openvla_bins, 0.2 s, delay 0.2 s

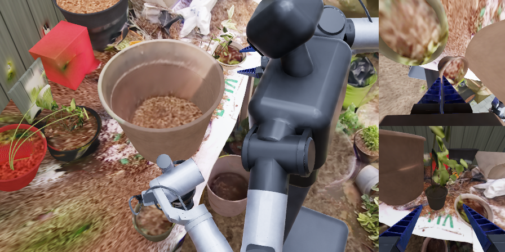R 190 -241 1567, -95 5 31, 14 -81 57, 103. L -16 204 1278, 1 26 97, -20 -95 25, 6. Camera 1269, -1 -60 -80

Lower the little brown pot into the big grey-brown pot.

128 128 128 128 128 128 255 129 108 102 131 132 139 0
